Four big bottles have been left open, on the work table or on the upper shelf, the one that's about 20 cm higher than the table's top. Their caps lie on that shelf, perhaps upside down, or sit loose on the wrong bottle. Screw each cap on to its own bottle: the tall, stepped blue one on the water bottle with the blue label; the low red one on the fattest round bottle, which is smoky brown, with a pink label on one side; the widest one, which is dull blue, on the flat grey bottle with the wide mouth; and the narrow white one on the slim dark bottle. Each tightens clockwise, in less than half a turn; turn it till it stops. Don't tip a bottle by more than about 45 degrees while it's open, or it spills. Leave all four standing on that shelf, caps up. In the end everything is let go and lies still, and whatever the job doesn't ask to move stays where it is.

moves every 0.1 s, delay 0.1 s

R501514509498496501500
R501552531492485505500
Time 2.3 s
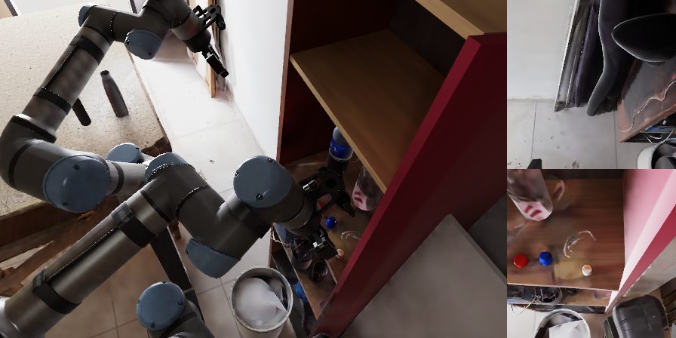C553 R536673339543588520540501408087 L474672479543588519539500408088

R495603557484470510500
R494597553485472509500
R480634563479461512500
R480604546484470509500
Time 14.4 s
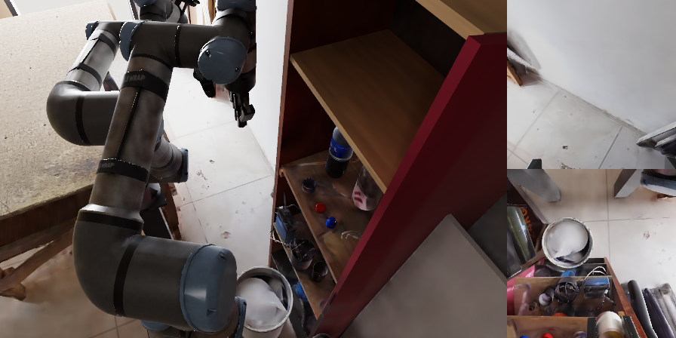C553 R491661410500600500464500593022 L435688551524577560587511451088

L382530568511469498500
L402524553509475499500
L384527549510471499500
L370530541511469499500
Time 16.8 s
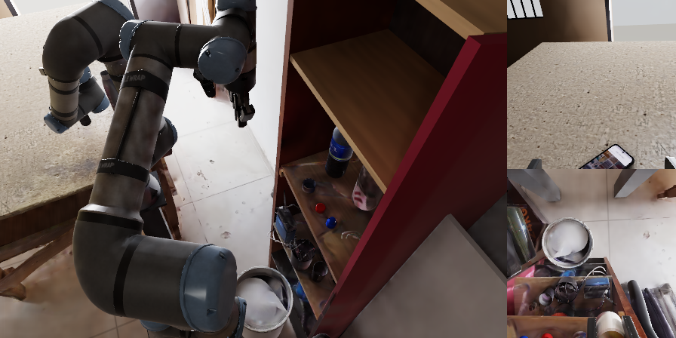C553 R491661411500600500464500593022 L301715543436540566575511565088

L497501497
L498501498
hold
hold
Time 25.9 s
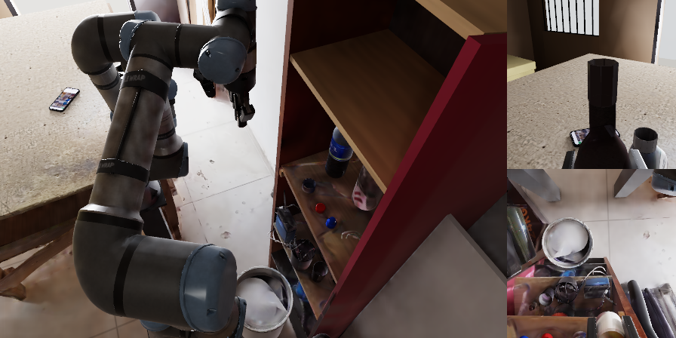C553 R491661411500600500464500593022 L360717525417526550552500585043

L502500498
hold
hold
hold
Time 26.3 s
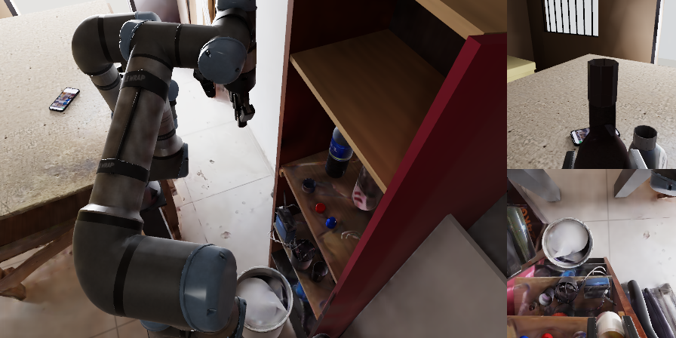C553 R491661411500600500464500593022 L360716524417526550552500585043

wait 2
L503500501
L513499505500504500490
L529497510500510499490
L550495515500517499490
L572492518500524499490
L595490517499531499490
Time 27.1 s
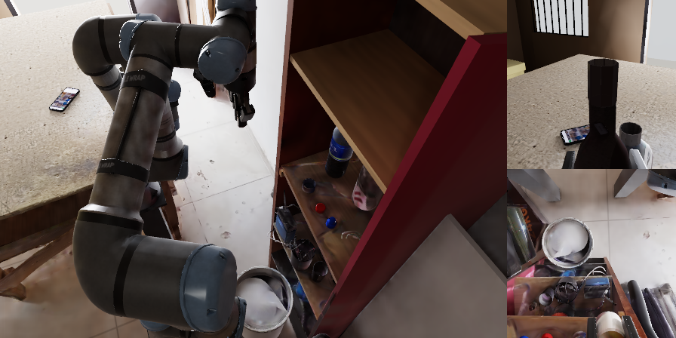C553 R491661411500600500464500593022 L368716527423526558560500580043

L616488513499538499490
L634486504499544499490
L608489500499535500490
L619488488499539500490
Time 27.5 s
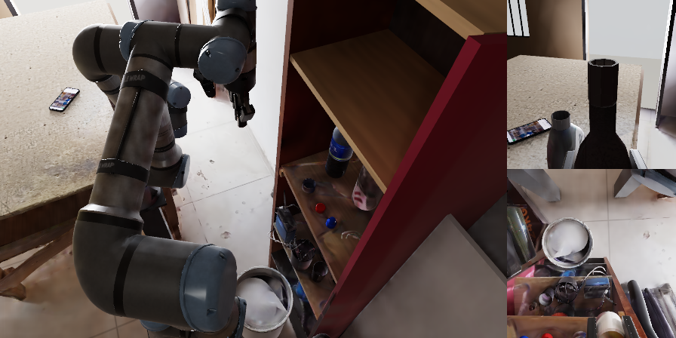C553 R491661411500600500464500593022 L396713530444527579582500558043

L629487474499543500490
L604489476499535500490
L618487460500540500490
L627486442500545500490
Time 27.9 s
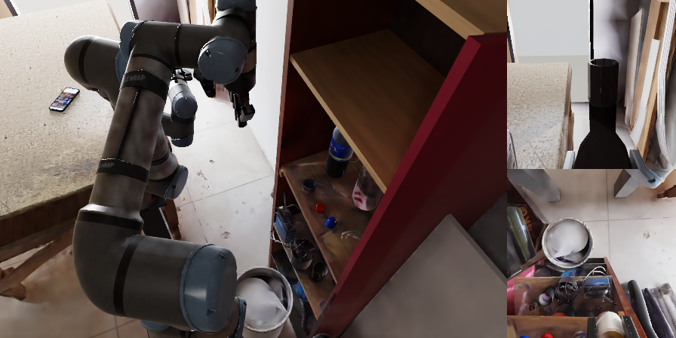C553 R491661411500600500464500593022 L427709524475527593597500526043

L602489449500537500490
L612488429500542500490
L613487410500546500490
L590489424500538500490
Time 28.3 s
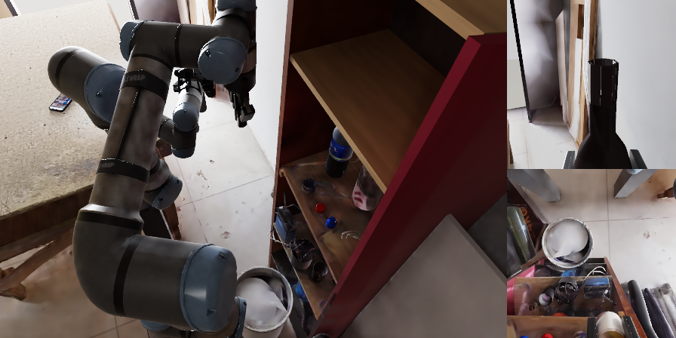C553 R491661411500600500464500593022 L451707512504527596600499496043

L592488405500542500490
L587487388500546500490
L567490407500537500490
L563489391500541500490
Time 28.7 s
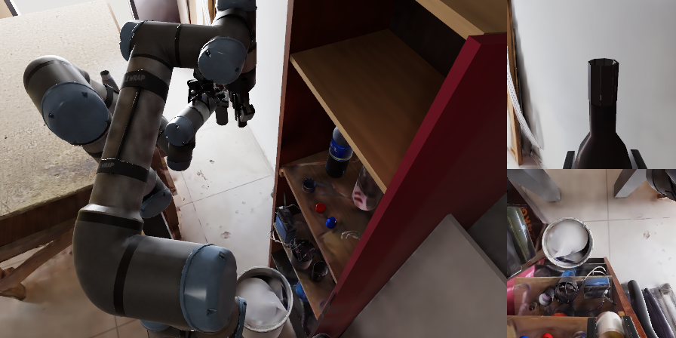C553 R491661411500600500464500593022 L473704489538527588592499461043

L555489381500542500490
L540491403500534500490
L534491393501536500490
L526491389501536500490
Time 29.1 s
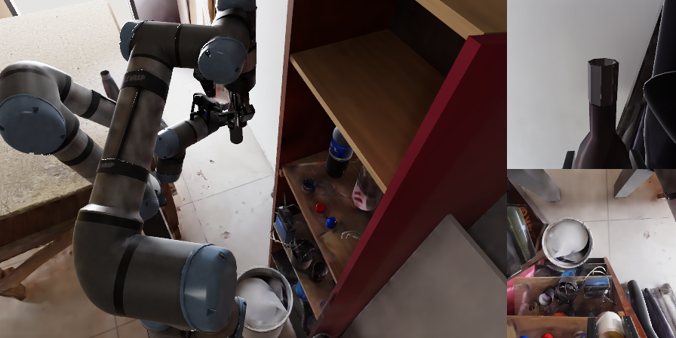C553 R491661411500600500464500593022 L486701464564527572575499434043

L519491384501538500490
L511491386501537500490
L504492396501533500490
L499494414501528500490
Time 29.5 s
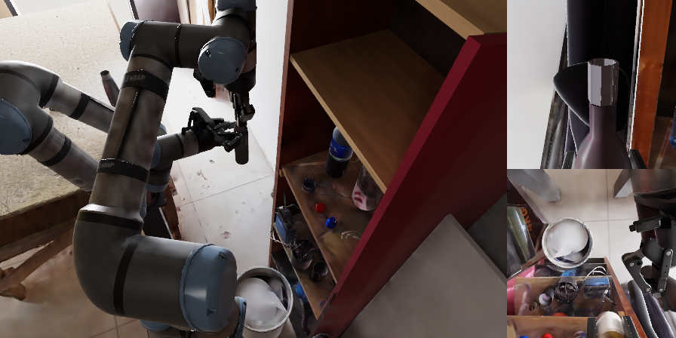C553 R491661411500600500464500593022 L491699437582526550552500415043

L497496437501520500490
L497498460500513500490
L497499477500508500490
L498500488500504500490
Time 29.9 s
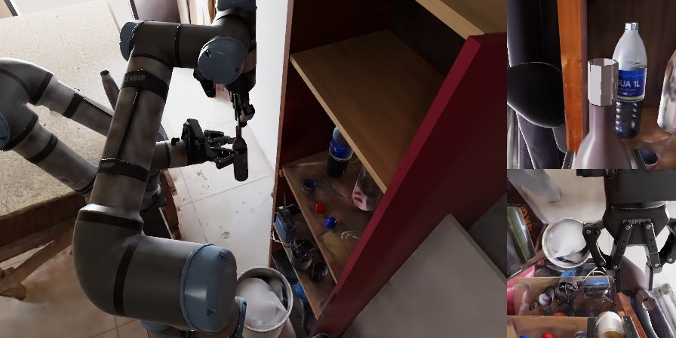C553 R491661411500600500464500593022 L490698422589526537538500407043

L499500494
L500500497
hold
hold
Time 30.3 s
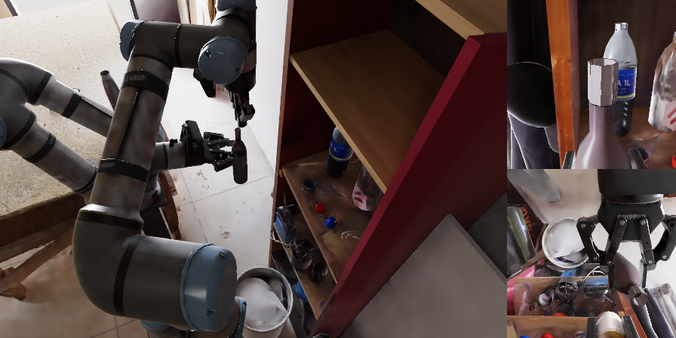C553 R491661411500600500464500593022 L490698421590526535536500407043

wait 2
R497510511
R490530529
R486540538
R487536533
R490526523
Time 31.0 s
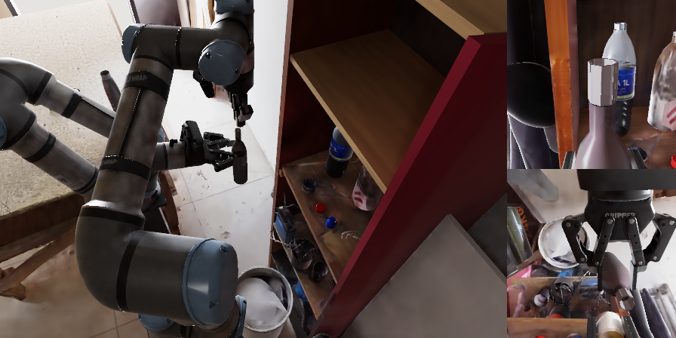C553 R489668417500600501464499593022 L490698421590526535536500407043

R494516513
R497509507
R499504503
hold
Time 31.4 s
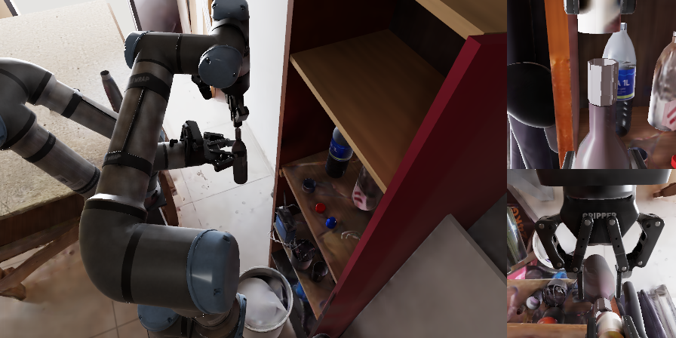C553 R487672420500600500464499593022 L490698421590526535536500407043

R501498498
R501497498
R501497497
R501497498
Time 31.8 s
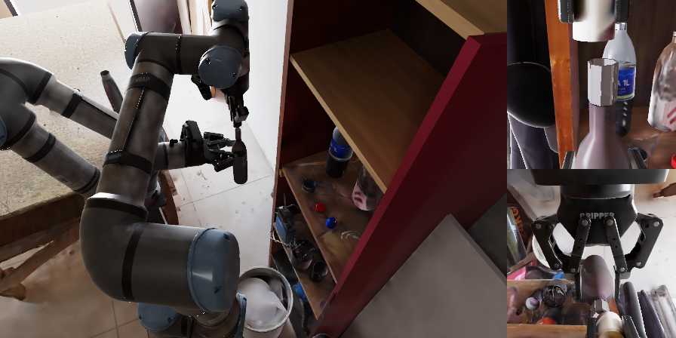C553 R487672420500600500464500593022 L490698421590526535536500407043

R501497498
R501497499
hold
hold
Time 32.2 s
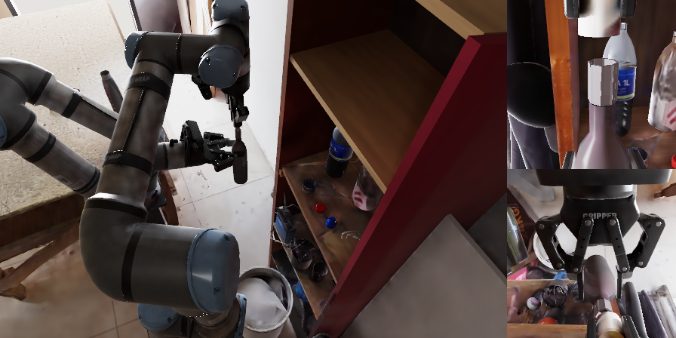C553 R487671420500600500464500593022 L490698421590526535536500407043

hold
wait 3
R500505500
R500508500
R500508499
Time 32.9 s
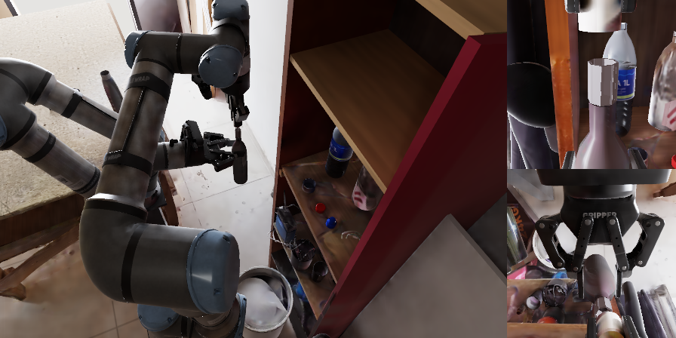C553 R487671420500600501464499593022 L490698421590526535536500407043

R500510499
R500510499
R500510499
R500510499
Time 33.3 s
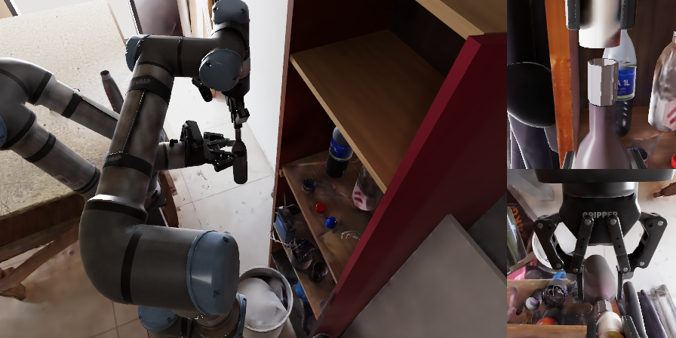C553 R487674420500600501464499593022 L490698421590526535536500407043

R500510499
R500509499
R500508499
R500508500
